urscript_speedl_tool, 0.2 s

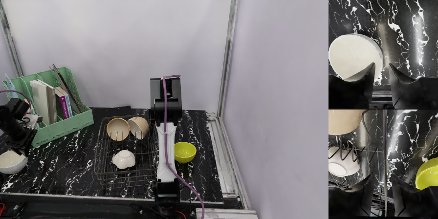R -41 622 881, -22 97 13, 97 21 12, 32. L -579 633 782, -4 89 46, 97 15 -21, 28. Camera 732, 0 48 88, 100 0 0

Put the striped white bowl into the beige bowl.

speedl(in_tool([0.034, -0.045, -0.049, -0.16, 0.24, -0.50]), a=5) # right
rq_move(162) # right
speedl(in_tool([0.053, -0.019, -0.125, 0.00, 0.00, 0.00]), a=5) # left
rq_move(148) # left
